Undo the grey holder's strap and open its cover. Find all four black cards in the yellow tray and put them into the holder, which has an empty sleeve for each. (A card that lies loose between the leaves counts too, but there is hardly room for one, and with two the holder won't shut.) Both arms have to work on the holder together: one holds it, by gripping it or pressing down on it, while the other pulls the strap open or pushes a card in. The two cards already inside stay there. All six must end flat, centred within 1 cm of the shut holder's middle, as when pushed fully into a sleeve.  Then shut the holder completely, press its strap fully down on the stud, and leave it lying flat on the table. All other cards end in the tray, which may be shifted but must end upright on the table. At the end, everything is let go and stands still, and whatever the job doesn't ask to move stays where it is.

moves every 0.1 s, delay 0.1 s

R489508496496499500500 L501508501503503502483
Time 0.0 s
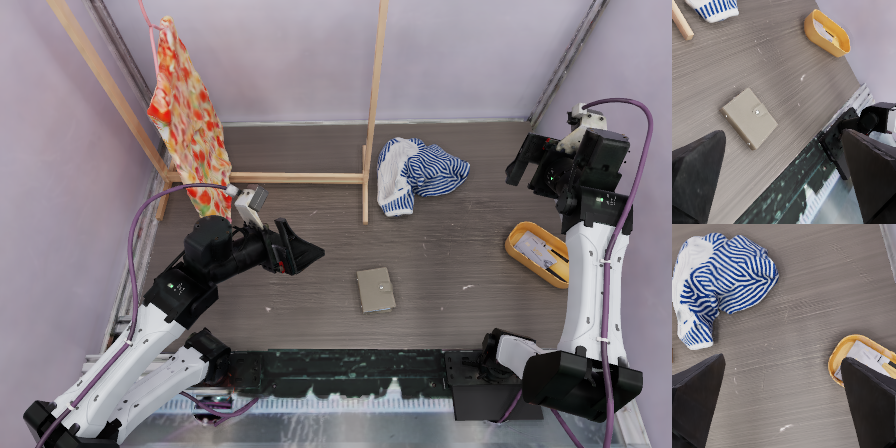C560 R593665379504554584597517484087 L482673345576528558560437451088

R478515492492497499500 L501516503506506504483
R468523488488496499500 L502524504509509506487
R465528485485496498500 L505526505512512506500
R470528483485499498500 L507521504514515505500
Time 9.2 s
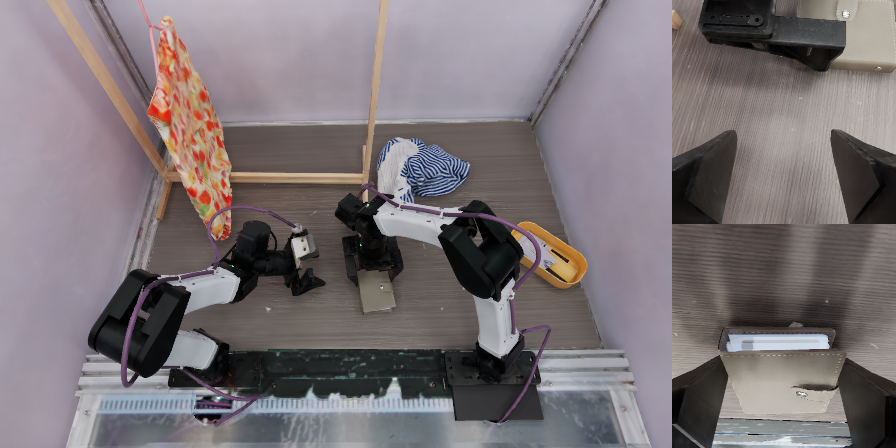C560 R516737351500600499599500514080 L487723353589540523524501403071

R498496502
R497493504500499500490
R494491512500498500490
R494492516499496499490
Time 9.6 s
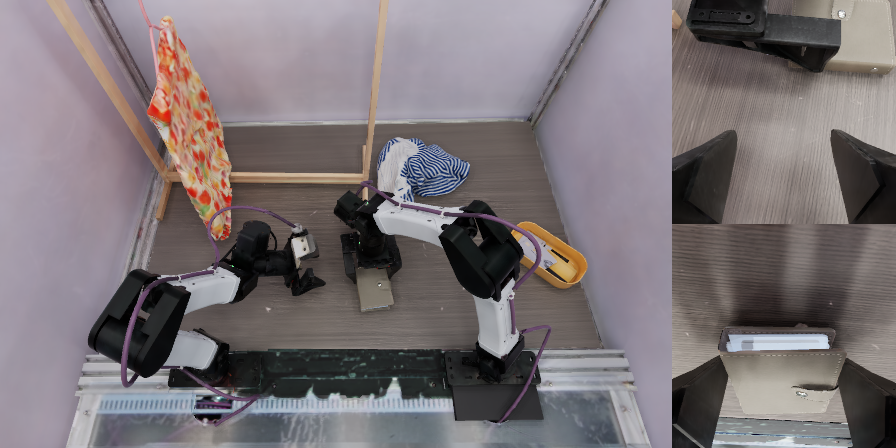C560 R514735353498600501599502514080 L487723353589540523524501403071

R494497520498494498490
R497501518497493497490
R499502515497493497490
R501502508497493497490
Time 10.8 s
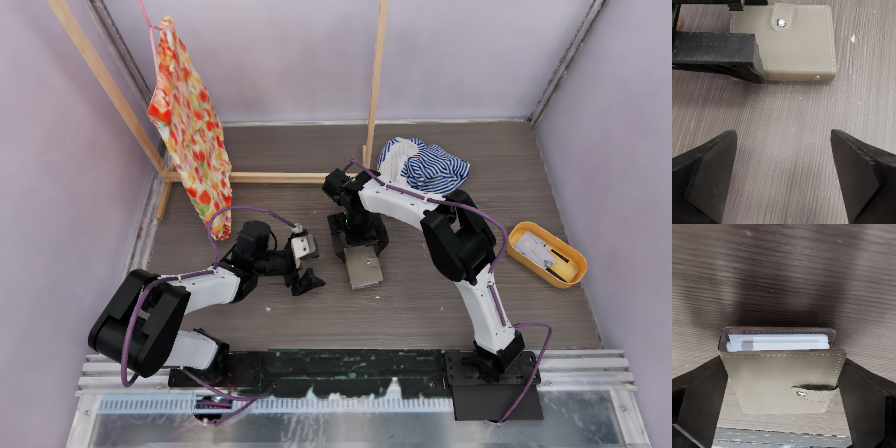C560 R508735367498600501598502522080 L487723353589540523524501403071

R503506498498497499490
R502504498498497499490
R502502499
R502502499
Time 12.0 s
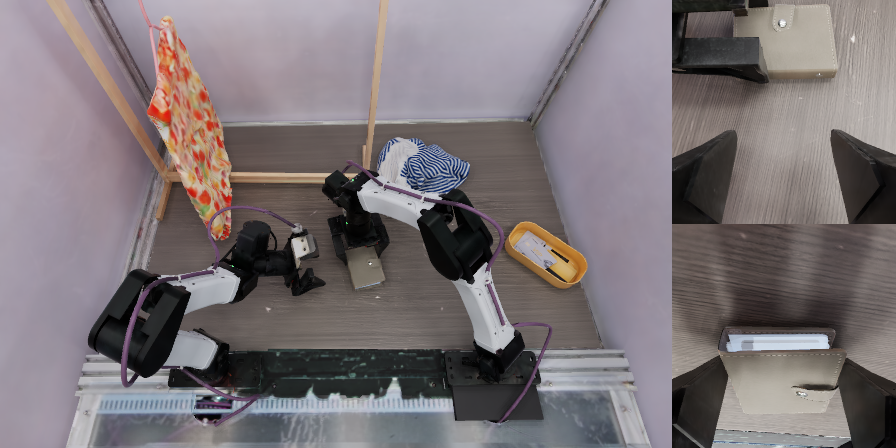C560 R509736367500600499597500525080 L487723353589540523524501403071

R499500499500501501508
hold
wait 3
R500498500
R500495499
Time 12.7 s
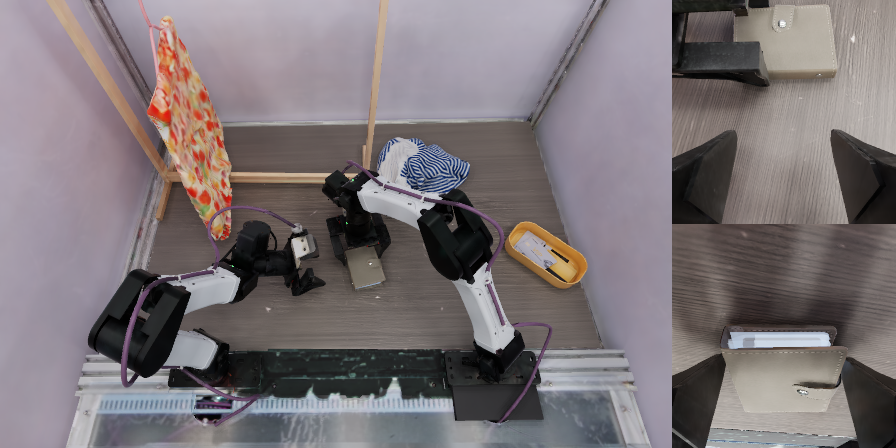C560 R509736367500600499597501525087 L487723353589540523524501403071

R500491499
R499487500
R500482500 L508501502501501499500
R500477501501500500500 L516503504501501497500
R504474500502500498500 L528504507502500495500
R507473499503501496500 L536500509503500492500
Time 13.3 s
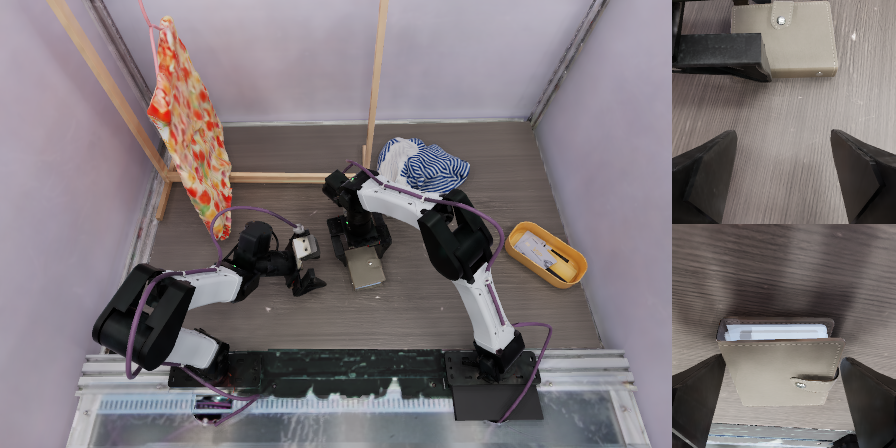C560 R509735366501600497597500525087 L488725353589540522524500403071

R508476499504501496500 L532493511505499492500
R511477499505501494500 L530488515506498491500
R513479499506500492500 L528484518507497491500
R515481498507500492500 L529485517507498491500
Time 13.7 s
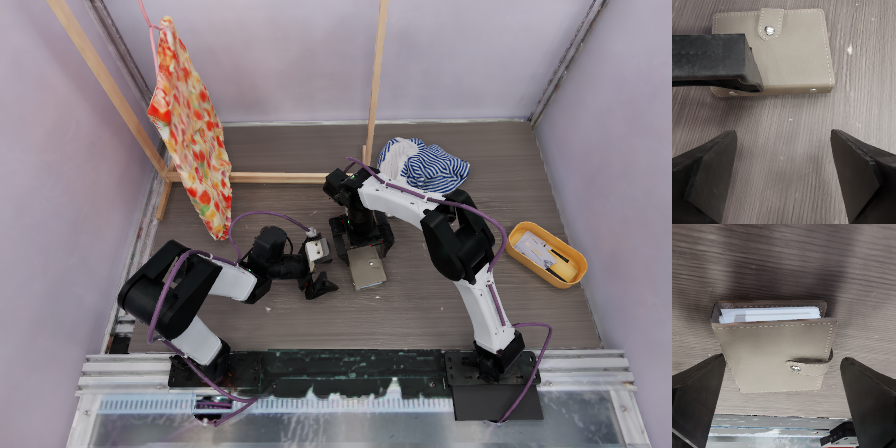C560 R512732365505600496597496524087 L495729353590538520523497403071

R514483499506500492500 L528485516506498492500
R511485499506500494500 L522483515507498492500
R511487497505500493500 L520482514506498493500
R511490496505500493500 L519484512506499493500
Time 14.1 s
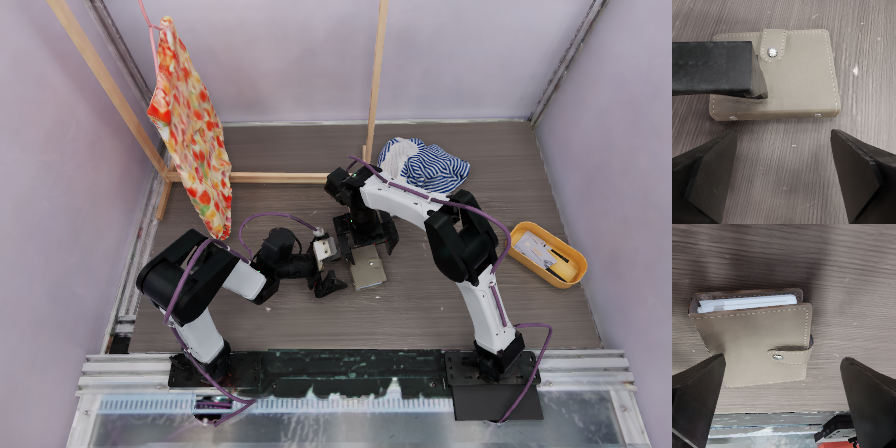C560 R515730365510600499597491524087 L500730355592534521523498403071

R512490494504500493500 L519486511505499494500
R512490494504500493500 L520487511505499494500
R512489495505500493500 L519487510505499494500
R511489496505499493500 L518486511505499494500
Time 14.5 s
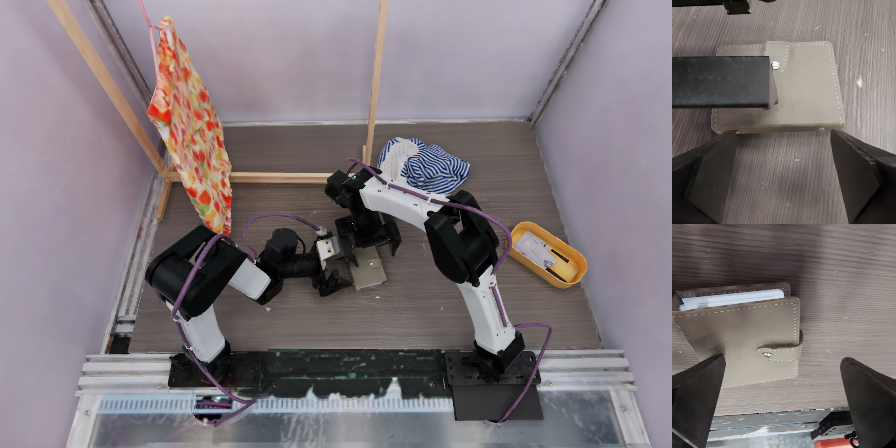C560 R517730364514599500596486524087 L503730356592532522523498403071

R509490496504499494500 L515486509504499495500
R506490497504499496500 L513485509504499495500
R505490498504500497500 L511485508504499496500
R505490498504500497500 L511486507504499496500
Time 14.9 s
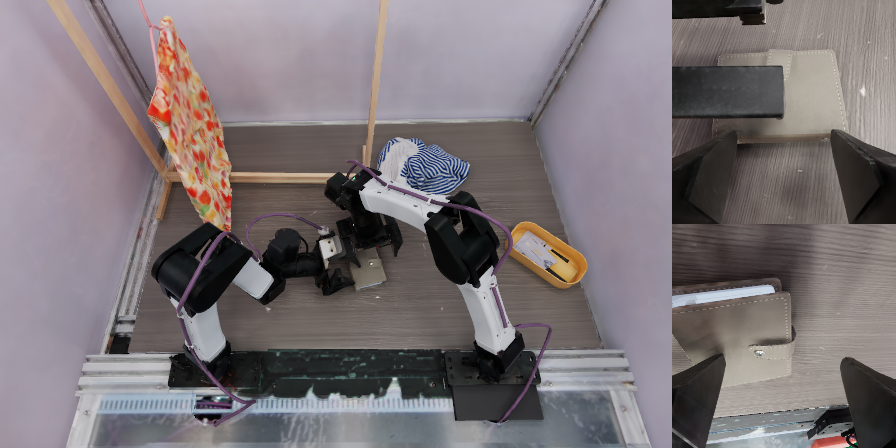C560 R518730363517599501596483524087 L504730357593530522524499403071

R504490499504500497500 L510487507504500496500
R504490499504500498500 L510487506504500496500
R503491498503499498500 L509488506503500497500
R502494499 L506493504
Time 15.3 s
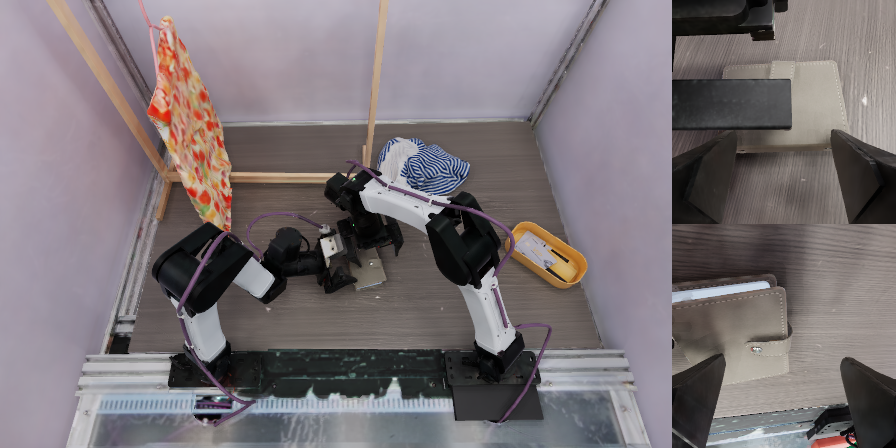C560 R519729363518598503595482523087 L506728358593528523524500403071

R502498500 L502497502
hold
R500502500
R500502500
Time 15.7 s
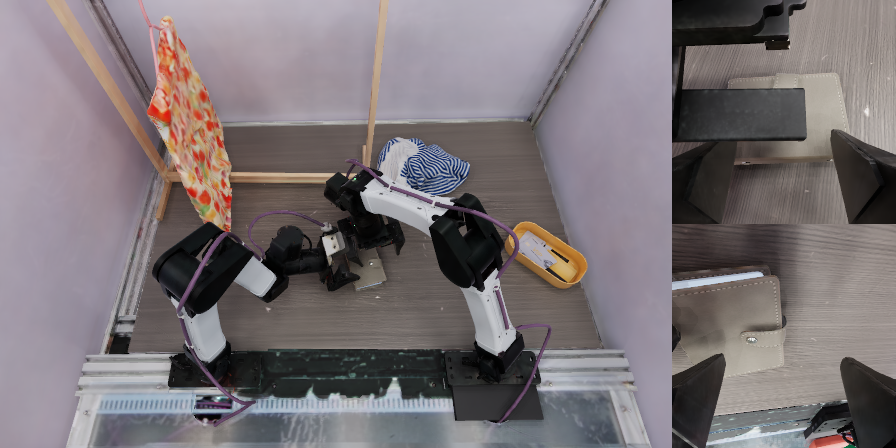C560 R519727363519598505595480524087 L507726358594526523524501403071

R499502500
R499502500
R499502500
R499502500
R499502500
R499502500
R502503502 L499505499
R504504504 L499510499500499500500
R504507504 L500514499
R503509503 L500517499
R503511503 L499516498
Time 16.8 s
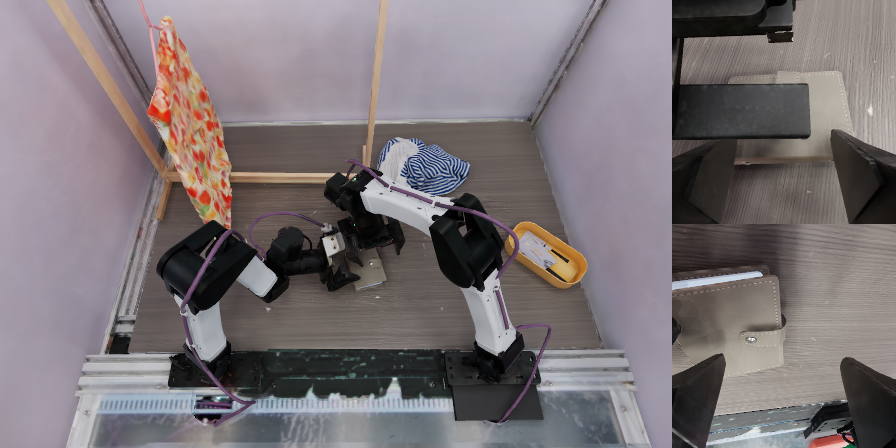C560 R519727363520598505595480524087 L507728359593527524524501403071

R503513503 L500512497
R503514503 L500511497
R503515504 L499514496
R503514504 L498516495
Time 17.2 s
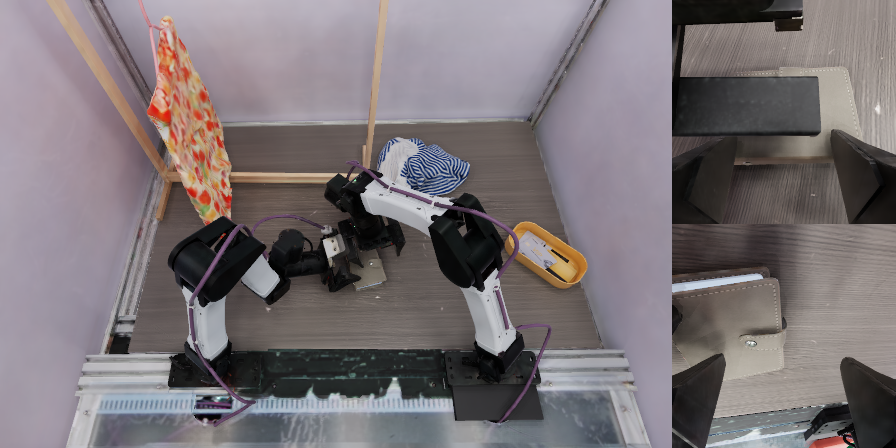C560 R519728363520598505595480524087 L508730360594525525525502403071

R502512504 L497516494
R502511504 L496515494498499503500
R502510503 L496516493497499504500
R503509503 L496516493497500504500
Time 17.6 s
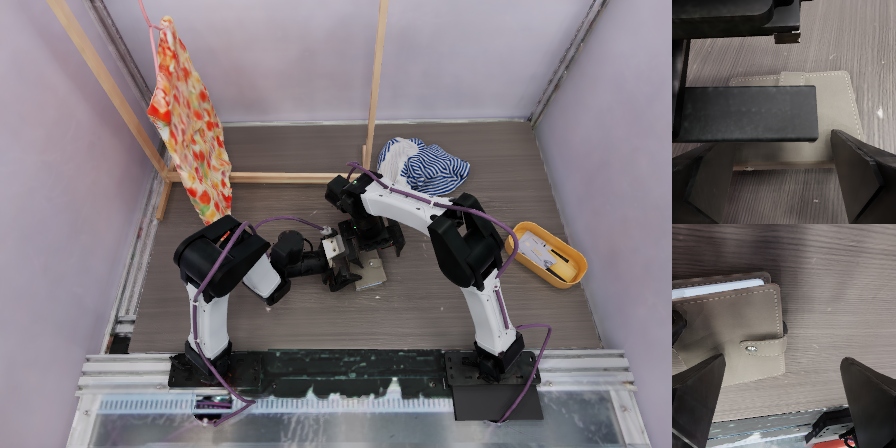C560 R519729363519598505595480523087 L508730360594522525525503403071

R503509503 L496516493496500504500
R503508502 L496515493496500504500
R501505502 L496515493495500505500
R501503501 L496514493495500505500
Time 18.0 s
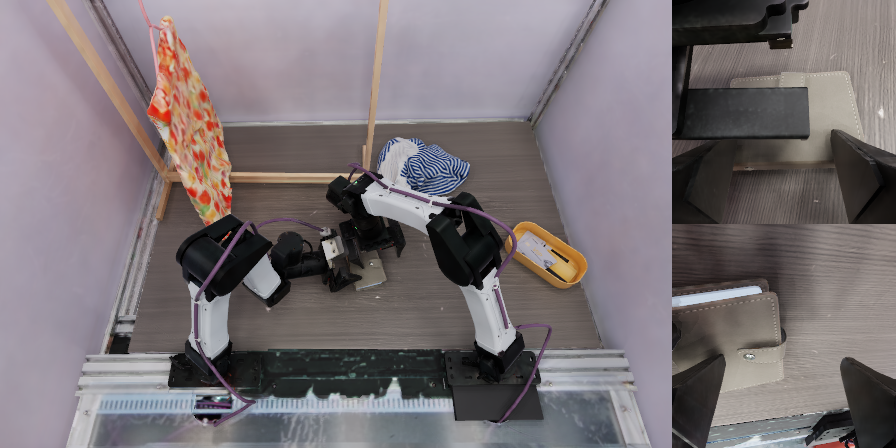C560 R520731363519598504595480523087 L508730360594521525525504403071

R502502500 L496514493495500505500
R502502500 L496514493495500505500
R502502500 L496514493495500505500
R501502499 L496514493495500505500
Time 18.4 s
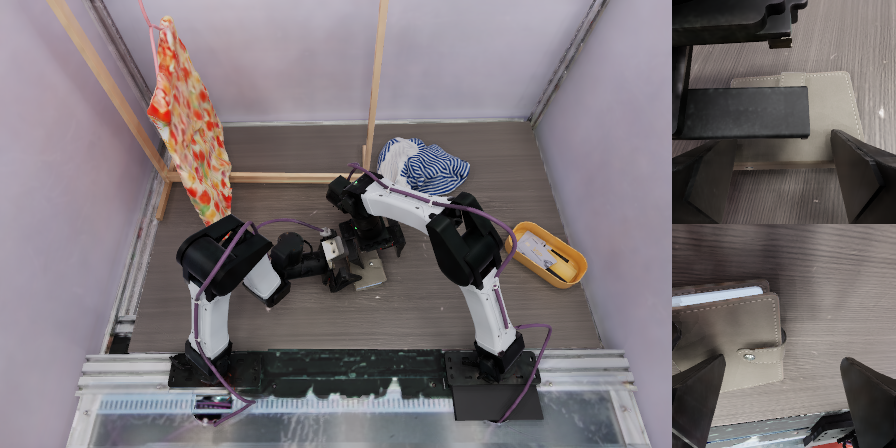C560 R520731363519598505595480524087 L508730360594521526525504403071

R501502499 L496514493495501505500
R501501499 L496514493495501505500
R502501499 L496514493495501505500
R501501499 L496514493495501504500
R501501499 L496514493495501504500
R505501500 L496514493495501504500
R509501501 L496514493495501504500
R510500502 L496514493495501504500
R511500502 L497512494496501504500
R511498503 L497512495496500504500
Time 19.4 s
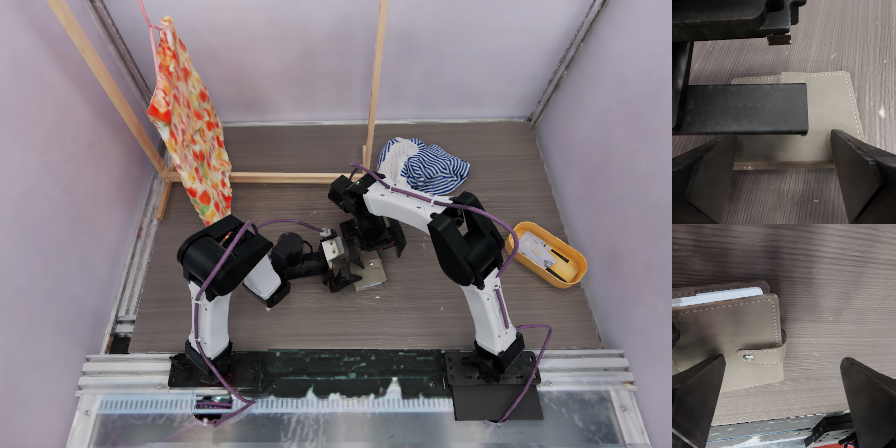C560 R520732363517598503596483524087 L508730360594521526526504403071

R511497503501499497500 L497512494496500504500
R512494504501499497500 L497512494496501504500
R513492504501499496500 L497512494496501504500
R515489504502499496500 L497512494496501504500
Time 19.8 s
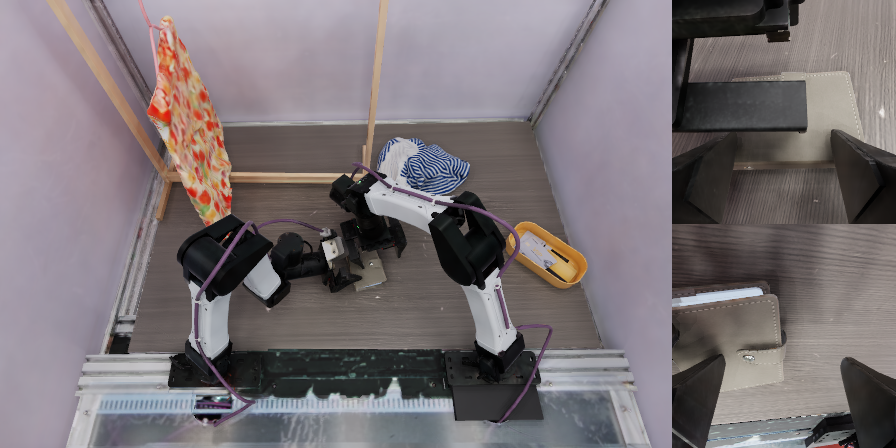C560 R520732363516599503596484524087 L508730360594521526526505403071

R517487505502499496500 L497512494496501504500
R521484505502499496500 L497512494496501504500
R524481506502499496500 L497512494496501504500
R526480506502499496500 L496512494496501504500
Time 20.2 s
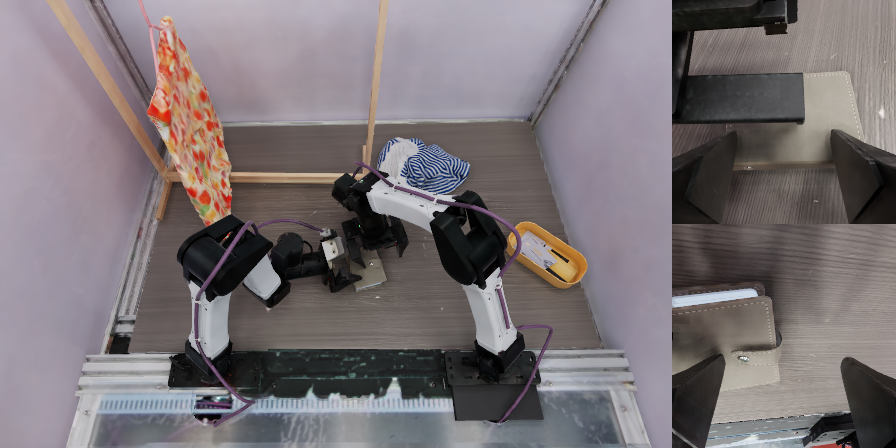C560 R522732364516599502596484524088 L508730360594521526525505403071

R525479506503498496500 L496512494495501504500
R527478507503498495500 L496513494495500504500
R526478507503498495500 L496513494495500504500
R528478507503498494500 L496513495495500505500
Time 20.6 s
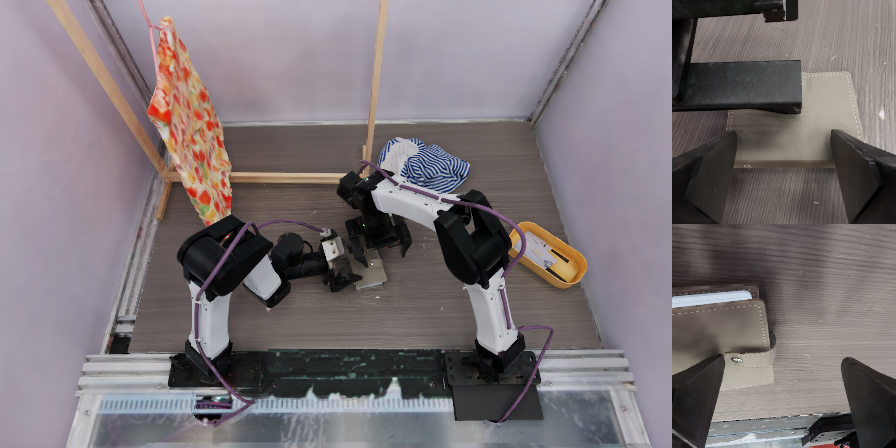C560 R523732364514599501596486523088 L509730360594521526526505404071

R529476508504498494500 L495514494495501505500
R532476508504498493500 L495513494495501504500
R533475509504497493500 L495514494495501504500
R531474509505497493500 L494514494495501504500
